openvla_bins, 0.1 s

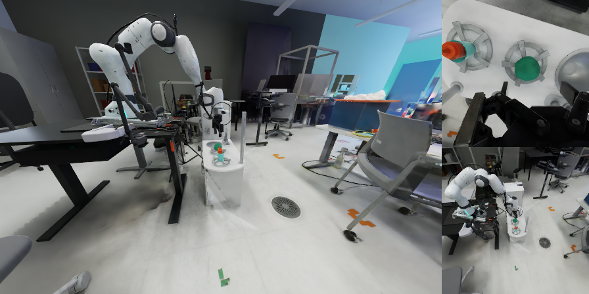R -25 -91 986, 0 92 39, -42 -36 83, 88. Camera 453, 0 -92 -39

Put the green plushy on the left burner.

done
